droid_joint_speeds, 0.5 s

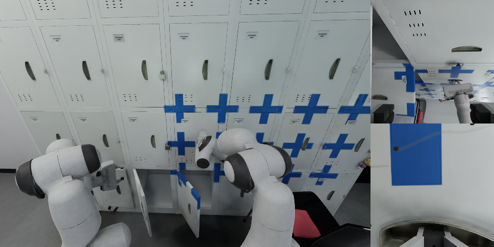R joints 20 10 -3 -116 -140 148 104, 668 -112 379, 98 -4 -17, 17 -1 98, 0. L joints 33 6 5 -141 -81 93 102, 456 399 281, 52 -84 -14, 7 -12 99, 78. Camera -294 -50 1015, 89 5 -45, 5 -100 -1

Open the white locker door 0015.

[0.16, -0.17, 0.15, -0.30, 0.82, -0.60, -0.41, 1.00, 0.00, 0.00, 0.00, 0.00, 0.00, 0.00, 0.00, 0.00]
